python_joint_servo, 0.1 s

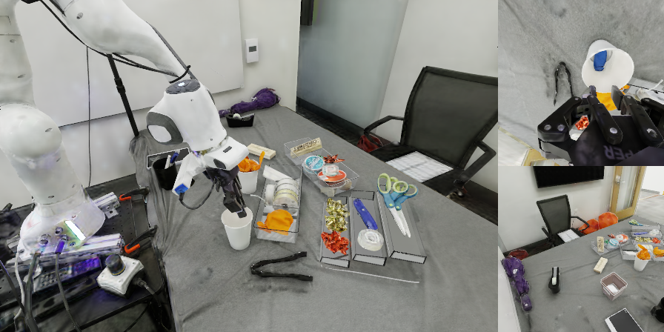R joints 26 10 -53 -148 34 169 -33, 429 -264 146, 23 -14 -96, 43 90 -3, 32. Camera 250 -729 623, 34 75 -57, 89 -44 -6
arm.servo_j([0.461, 0.178, -0.918, -2.587, 0.587, 2.944, -0.578])
arm.gripper.move(0.032)

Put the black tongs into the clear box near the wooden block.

arm.servo_j([0.427, 0.246, -1.012, -2.369, 0.482, 2.643, -0.530])
arm.gripper.move(0.071)
